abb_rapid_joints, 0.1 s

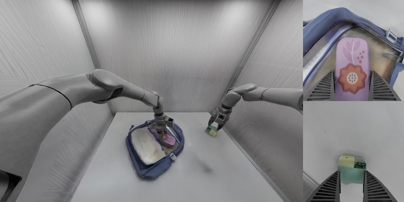R joints 40 -66 -113 -63 -22 43 53, 533 -515 82, 10 -9 -99, 68 73 0, 57. L joints -44 4 128 -72 -51 20 -48, 460 -78 37, -14 -19 -97, -90 44 4, 88. Base. Camera 45 26 675, 83 0 -55, -1 -100 0
T_ROB_R: MoveAbsJ [39.7,-65.5,-112.6,-62.9,-22.1,43.1,52.7], vmax, fine, tool0;
T_ROB_R: g_MoveTo 57.0;
T_ROB_L: MoveAbsJ [-44.1,3.8,128.5,-72.4,-51.2,19.8,-47.6], vmax, fine, tool0;
T_ROB_L: g_MoveTo 88.3;
Set_base [0.0,0.0,0.0];

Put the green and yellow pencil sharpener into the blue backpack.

T_ROB_R: g_MoveTo 58.1;
T_ROB_L: MoveAbsJ [-44.5,5.2,127.9,-74.7,-53.4,23.3,-45.3], vmax, fine, tool0;
T_ROB_L: g_MoveTo 82.3;
